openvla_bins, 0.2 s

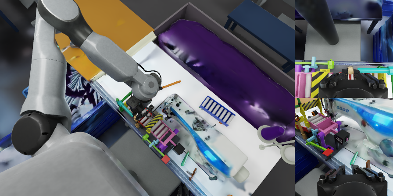R 160 398 879, 5 -47 88, 100 7 -2, 18. L -56 97 936, -18 51 84, -71 -66 24, 14. Camera 1086, 0 -34 -94

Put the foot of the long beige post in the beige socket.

128 128 128 128 128 128 54 129 129 132 128 128 128 0
